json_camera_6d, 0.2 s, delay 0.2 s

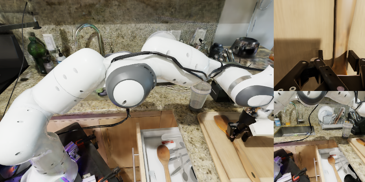R 440 209 669, -1 80 60, -100 -1 0, 50. Camera 779, 0 -80 -61
{"arm": {"position": [0.440, 0.209, 0.669], "rotation": [-0.006, 0.601, -0.799, -1.000, -0.008, 0.001], "gripper": 0.050}}

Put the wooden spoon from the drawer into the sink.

{"arm": {"position": [0.396, 0.189, 0.638], "rotation": [-0.004, 0.584, -0.812, -1.000, -0.001, 0.004], "gripper": 0.050}}
